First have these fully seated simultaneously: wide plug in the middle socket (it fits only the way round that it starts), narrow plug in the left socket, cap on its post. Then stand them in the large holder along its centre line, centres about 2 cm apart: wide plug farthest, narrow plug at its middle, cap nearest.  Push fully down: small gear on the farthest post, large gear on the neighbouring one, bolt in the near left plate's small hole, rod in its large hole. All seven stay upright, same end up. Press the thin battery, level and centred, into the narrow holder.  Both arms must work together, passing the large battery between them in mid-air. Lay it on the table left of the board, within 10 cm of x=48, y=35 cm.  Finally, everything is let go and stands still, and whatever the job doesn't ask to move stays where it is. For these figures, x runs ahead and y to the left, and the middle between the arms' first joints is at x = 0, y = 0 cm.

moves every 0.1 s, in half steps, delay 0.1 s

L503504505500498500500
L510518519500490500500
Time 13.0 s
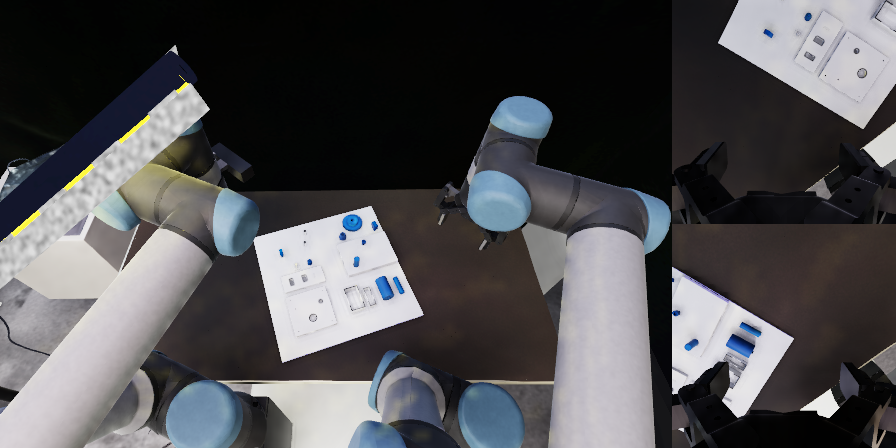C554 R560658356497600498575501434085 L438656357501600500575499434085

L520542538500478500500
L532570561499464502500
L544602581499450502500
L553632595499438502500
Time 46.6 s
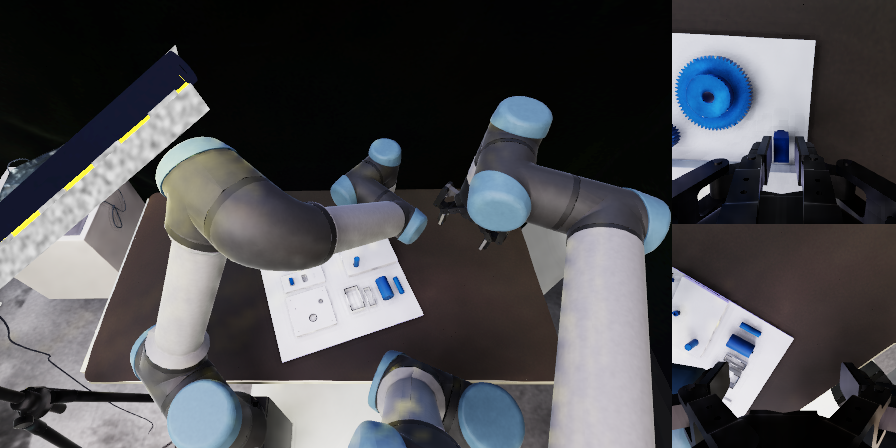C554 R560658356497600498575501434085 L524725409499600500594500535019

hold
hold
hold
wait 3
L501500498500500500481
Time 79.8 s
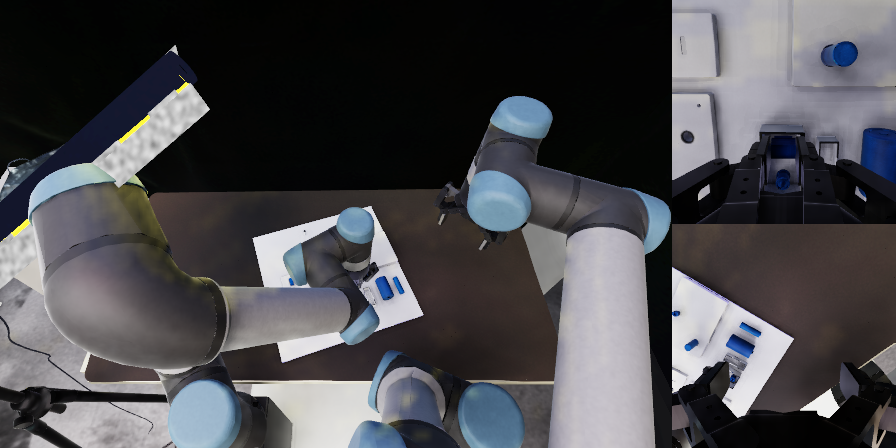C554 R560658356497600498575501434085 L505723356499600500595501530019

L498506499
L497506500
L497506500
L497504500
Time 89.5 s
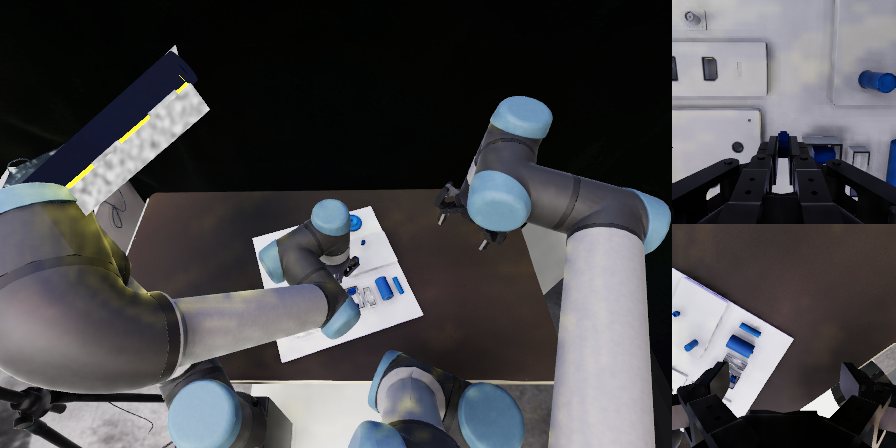C554 R560658356497600498575501434085 L496717356501600501595499531008

L562496466
L532500480
L515502489
L505504494
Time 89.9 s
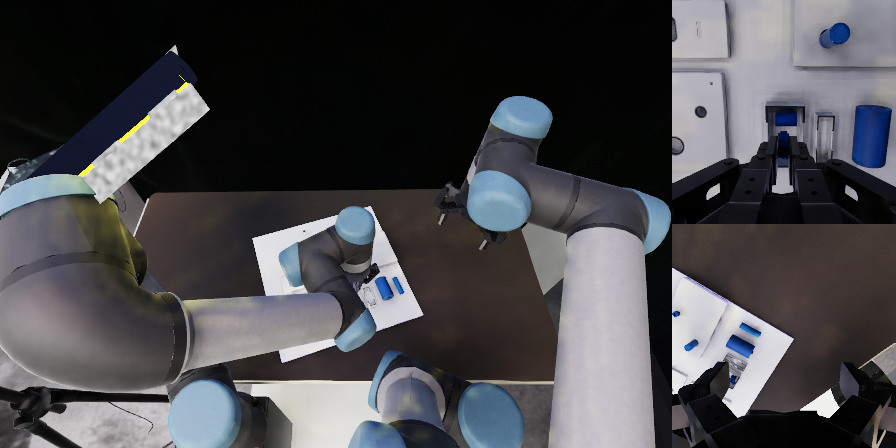C554 R560658356497600498575501434085 L506715351501600501595499531008

L501504498
hold
hold
hold
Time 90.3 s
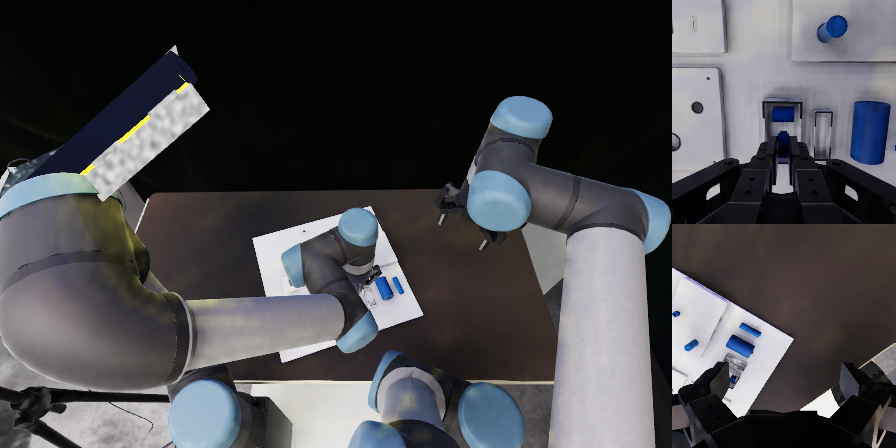C554 R560658356497600498575501434085 L506716351500600500595500531008

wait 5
L500506500
L501514498
L501522498
L500524497
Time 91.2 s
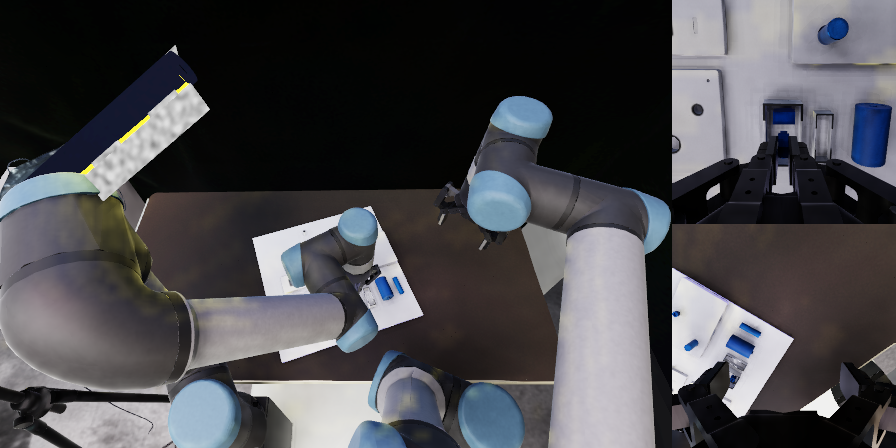C554 R560658356497600498575501434085 L506717351500600500595500531008

L500524497
L500522497
L500520497
L500520497
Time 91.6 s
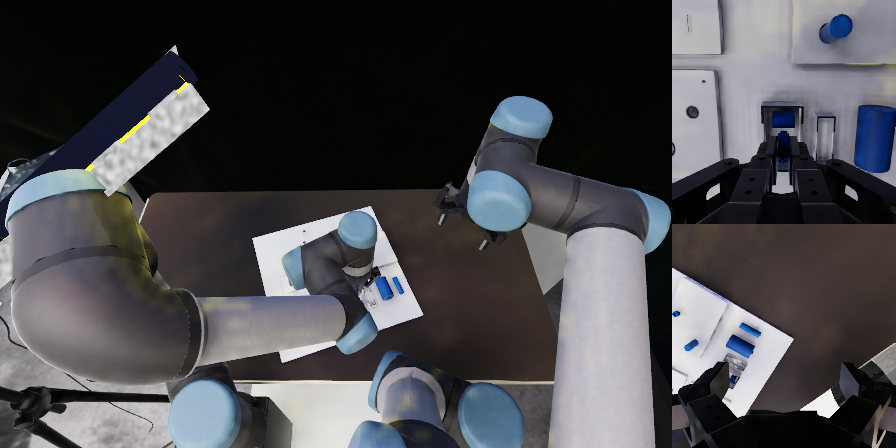C554 R560658356497600498575501434085 L506719351500600500595500531008

L500518497
L500518497
L500518497
L500520497
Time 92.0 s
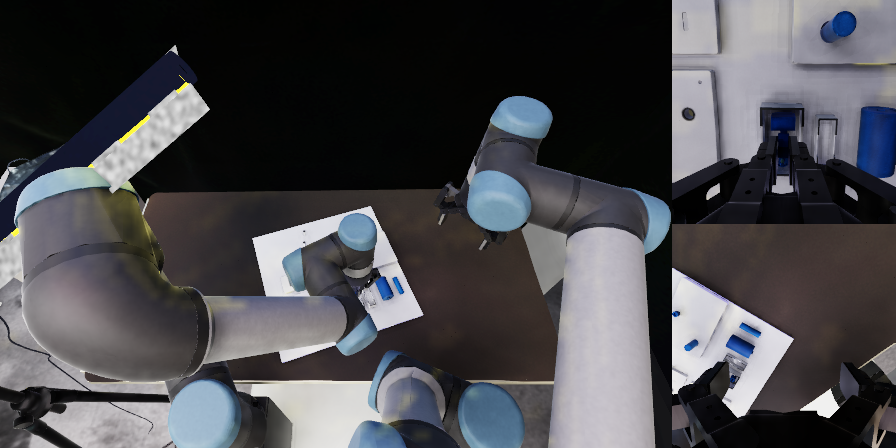C554 R560658356497600498575501434085 L506721351500600500595500531008

L500520497
L500520497
L498516496
L498512496
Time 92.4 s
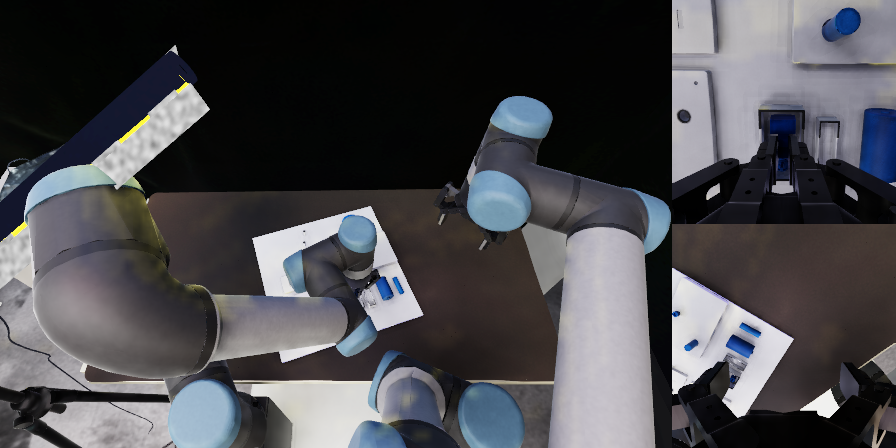C554 R560658356497600498575501434085 L506723351500600500595500531008

L498510496
L500508497
L500508497
L500506497
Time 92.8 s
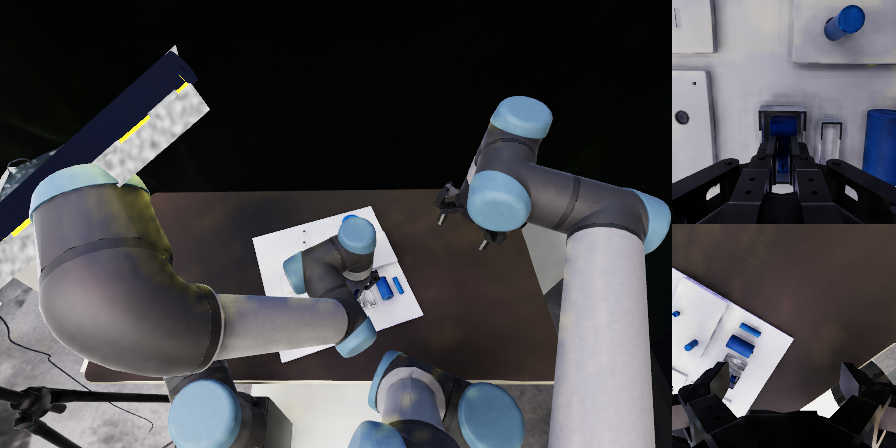C554 R560658356497600498575501434085 L506724351500600500595500531008

L500504497
hold
L501502498500500500514
L501500498500500500506
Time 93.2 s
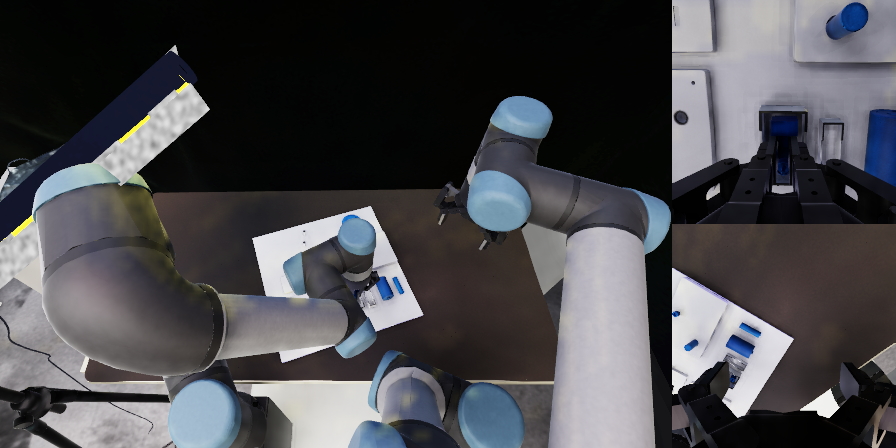C554 R560658356497600498575501434085 L506725351500600500595500531008

L500500500500500500506
L500500500500500500506
L500492500
L500484500
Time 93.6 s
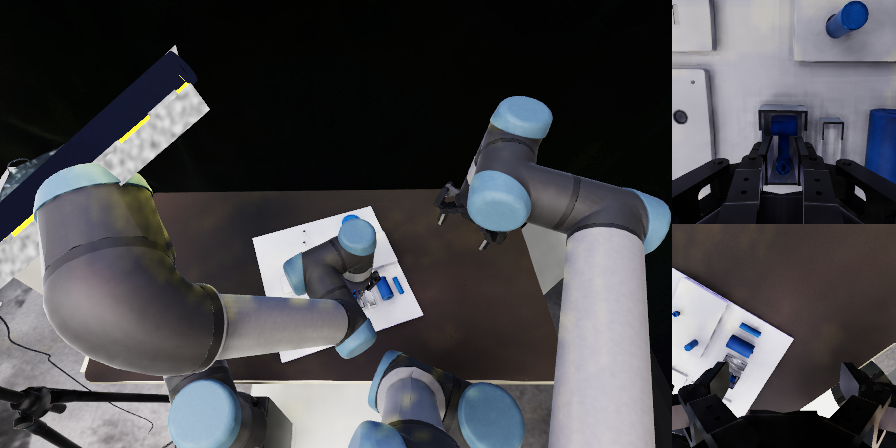C554 R560658356497600498575501434085 L506725351500600500595500531016

L500476500
L502474501
L502470501
L503468503
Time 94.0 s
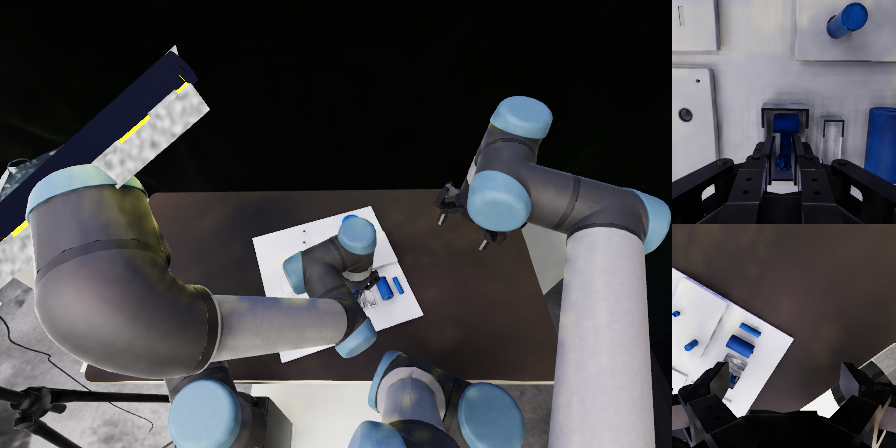C554 R560658356497600498575501434085 L506723350500600500595500531014

L503466503
L503468503
L503476503
L503482503
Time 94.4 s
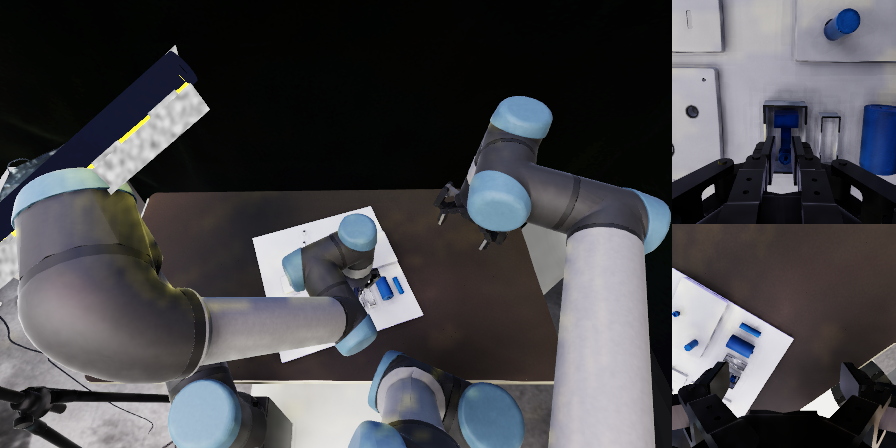C554 R560658356497600498575501434085 L506720350500600500595500531014

L503488503500500500540
L503490503500500500540
L503492503500500500540
L502492501500500500540
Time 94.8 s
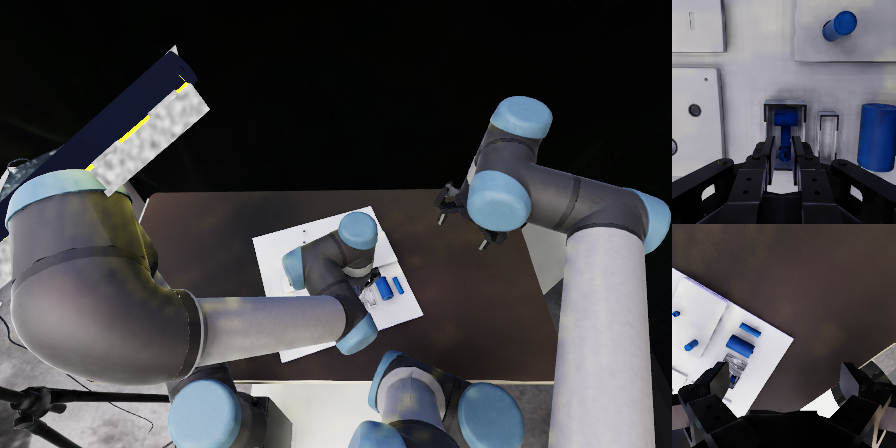C554 R560658356497600498575501434085 L506719351499600500595501531018

L502494501501500498540
L500498500500500500540
L500500500500500500535
L500502500500500500531
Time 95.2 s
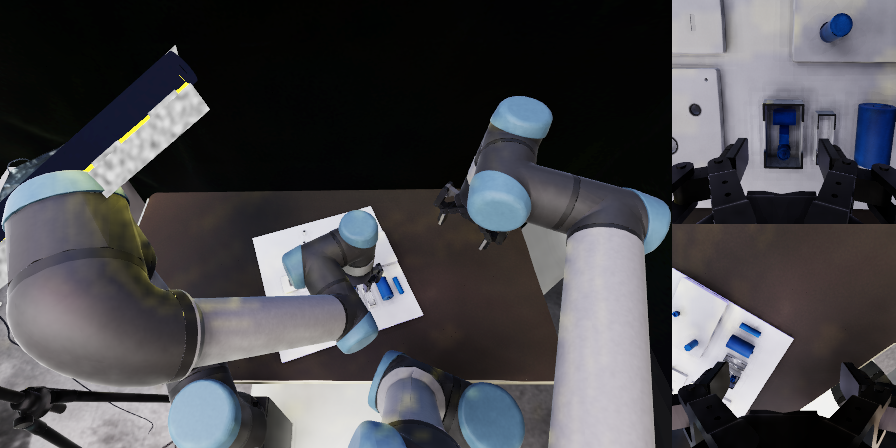C554 R560658356497600498575501434085 L506718351500600500595500531056

L500502500500500500526
L500502500500500500516
hold
hold
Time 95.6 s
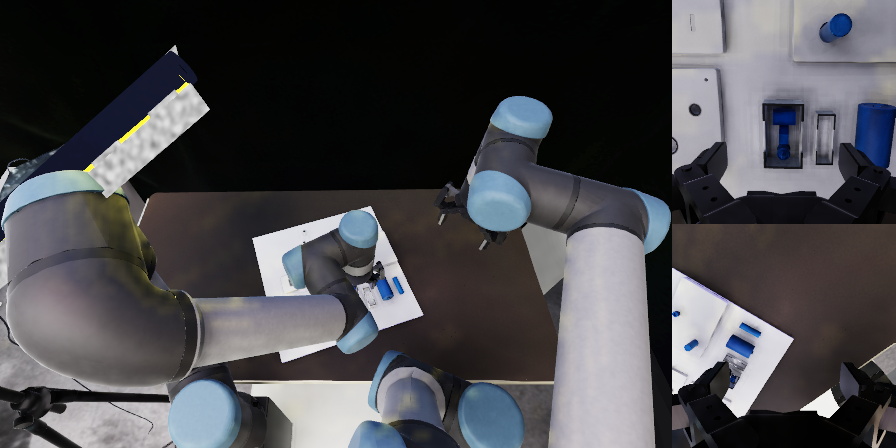C554 R560658356497600498575501434085 L506718351500600500595500531085

hold
L494502500498498499500
L479502503493494499500
L458502506486486498500
L430502509477478496500
L406498509468468491500
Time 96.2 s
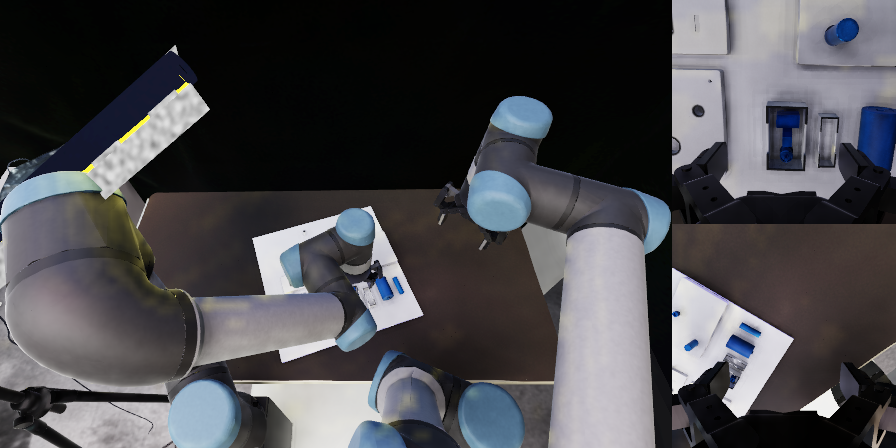C554 R560658356497600498575501434085 L503718351500600497594501534085

L383492509461458488500
L367484506454448480500
L354476500449440473500
L348464495447432466500
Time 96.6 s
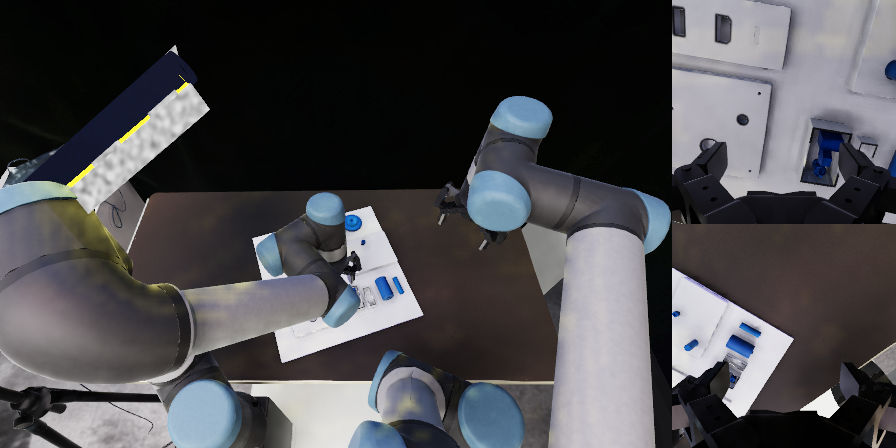C554 R560658356497600498575501434085 L492717353506598483588502548085

L347454492445426459500
L349440490448420451500
L356428491453416444500
L360416495458412438500
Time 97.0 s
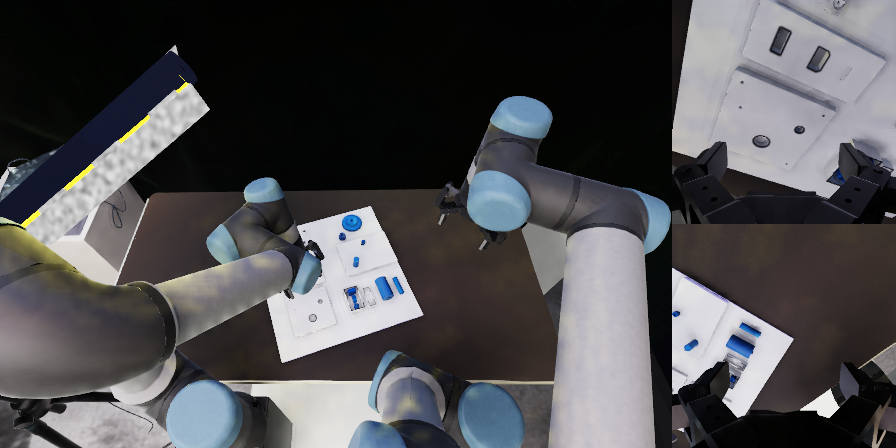C554 R560658356497600498575501434085 L473713352529590467570504571085

L365408499465410436500
L368402504472408434500
L372398510480408434500
L375398512488412437500
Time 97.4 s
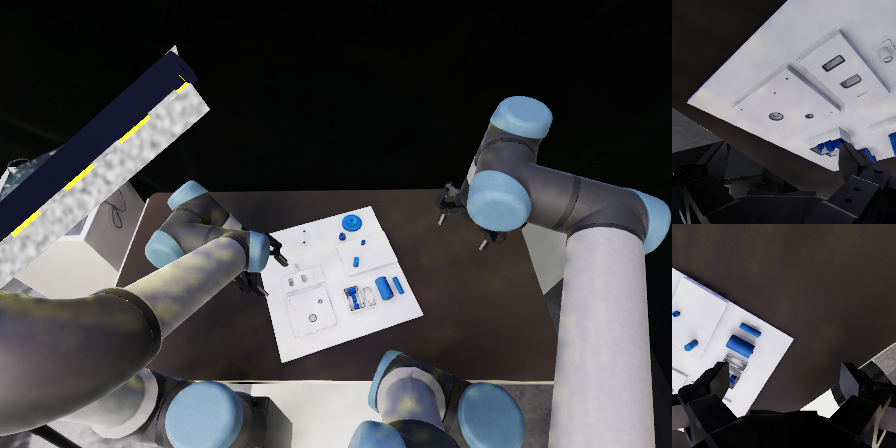C554 R560658356497600498575501434085 L457703352562573471540502591085

L381402514494416442500
L388408512498424449500
L399420511501434456500
L414434509503446466500
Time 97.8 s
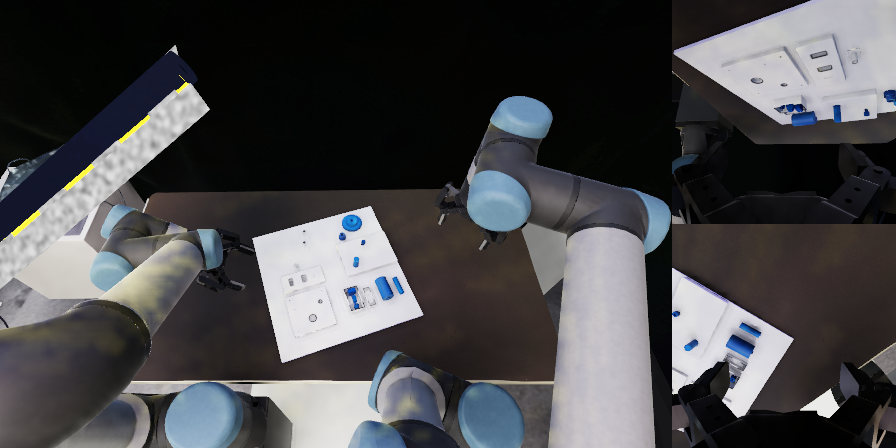C554 R560658356497600498575501434085 L443691354584554494507501600085

L435452506503460474500
L459468502501474483500
L476480501501486490500
L488488498500492494500
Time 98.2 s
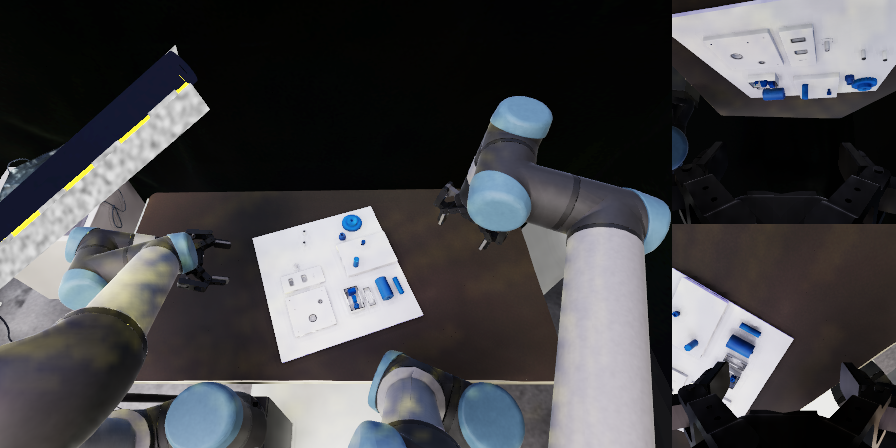C554 R560658356497600498575501434085 L434685355589544511488500599085

L496494499
L497496500
L498496499
hold
